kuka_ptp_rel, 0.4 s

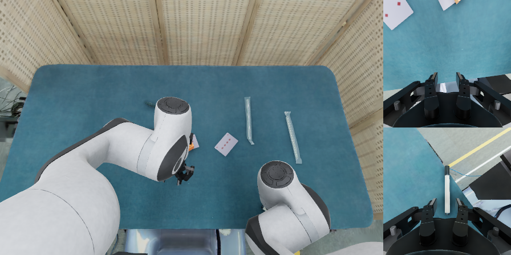R joints 6 -7 -6 -166 -33 143 106, 285 -292 69, -19 -32 -93, -86 52 -1, 40. L joints -42 3 17 -139 -8 123 -56, 356 62 129, -33 4 -94, -14 -99 0, 40. Camera 248 2 856, 37 1 -93, 6 -100 2

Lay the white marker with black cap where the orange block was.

R: PTP_REL {A1 -0.46, A2 0.02, A3 0.67, A4 0.00, A5 0.08, A6 -0.06, A7 0.06}
R: GRIP(40.4)
L: PTP_REL {A1 -0.20, A2 -0.05, A3 0.20, A4 -0.06, A5 0.03, A6 0.07, A7 -0.06}
L: GRIP(40.2)
